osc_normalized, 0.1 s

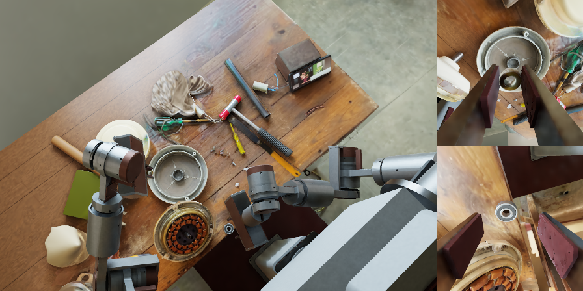R 222 75 60, 6 22 -97, -96 29 1, 51. L 496 171 177, -7 -18 -98, 84 -54 4, 20. Camera 206 153 1206, 21 -18 -96, -65 -76 0

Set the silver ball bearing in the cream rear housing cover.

[0.011, 0.011, -0.033, 0.003, 0.006, 0.008, -0.09, 0.000, 0.000, 0.000, 0.000, 0.000, 0.000, 1.00]
